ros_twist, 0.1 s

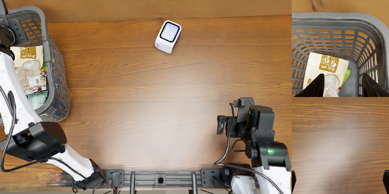R 206 -259 143, 56 1 -83, 1 -100 0, 99. L 466 482 338, 69 30 -66, 33 -94 -9, 41. Camera 33 34 904, 33 3 -95, -1 -100 -3

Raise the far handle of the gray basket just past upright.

right_twist: {linear: {x: 0.000, y: 0.000, z: 0.000}, angular: {x: 0.00, y: 0.00, z: 0.00}}
right_gripper: {position: 0.099}
left_twist: {linear: {x: 0.156, y: -0.110, z: -0.043}, angular: {x: -0.15, y: -0.17, z: -0.20}}
left_gripper: {position: 0.036}
